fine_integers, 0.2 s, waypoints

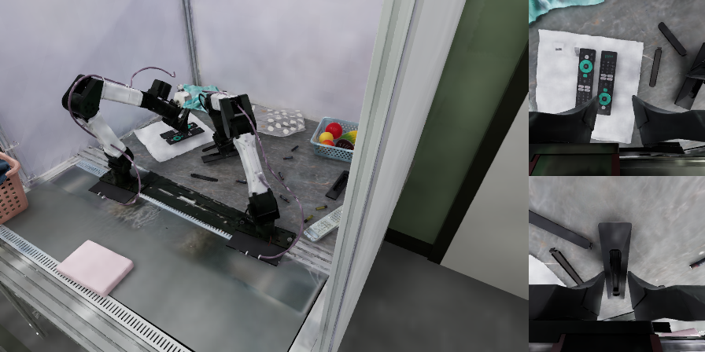R 307 34 34, 19 -17 -97, -67 -74 0, 44. L 326 256 90, 69 -21 -69, -32 -95 -4, 70. Camera -712 -644 902, 70 33 -64, 43 -90 0
30662,3429,3442,28290,-10866,3646,4357,32611,25581,9038,27645,-4782,11856,6975

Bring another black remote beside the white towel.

30346,3608,2515,28272,-10908,3790,0,32733,25060,10400,27377,-3830,12730,6984
